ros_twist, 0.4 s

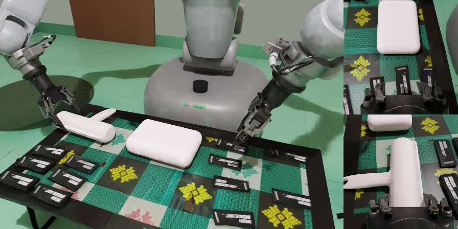R 490 -295 29, 4 57 -82, 100 -8 0, 66. L 475 199 105, -2 -42 -91, -100 4 0, 64. Camera 997 224 490, -78 -30 -55, -35 94 0

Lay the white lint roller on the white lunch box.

right_twist: {linear: {x: 0.000, y: 0.001, z: 0.090}, angular: {x: 0.00, y: 0.00, z: 0.00}}
right_gripper: {position: 0.025}
left_twist: {linear: {x: 0.000, y: 0.000, z: 0.000}, angular: {x: 0.00, y: 0.00, z: 0.00}}
left_gripper: {position: 0.064}
